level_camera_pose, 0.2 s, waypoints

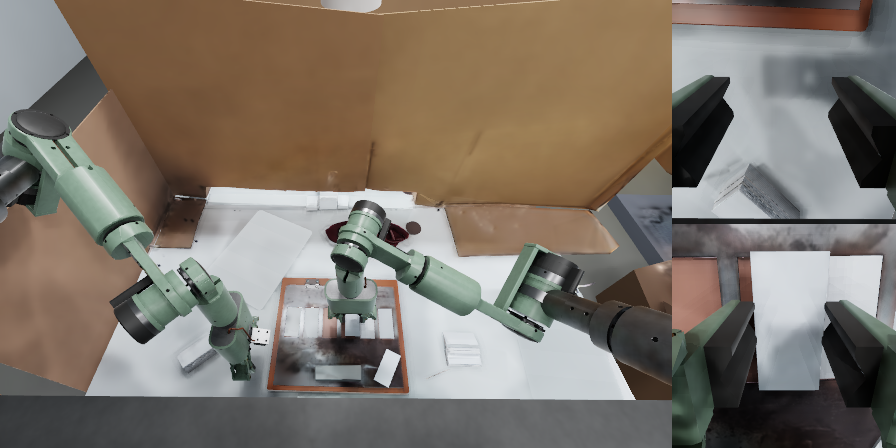R 42 739 301, 6 99 13, 100 -6 -4, 34. L -177 708 206, 1 100 0, 1 -1 -100, 49. Base. Head 0 52. Camera 783, 0 78 62, 100 0 0
R511685325506599513600494496034 L456677302501600500501499400049 B500500500 E500500

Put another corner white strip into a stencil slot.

R509687326506599514600494496032 L456677301501600499501499400051 E500499
